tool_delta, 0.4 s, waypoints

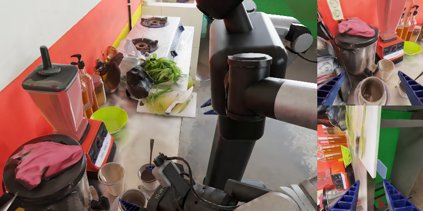R 219 790 902, -91 41 3, 41 91 -1, 46. L -58 520 322, -81 28 52, 54 1 84, 103. Camera 823, -1 64 76, 100 1 0

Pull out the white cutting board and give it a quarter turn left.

R500507533521500500499
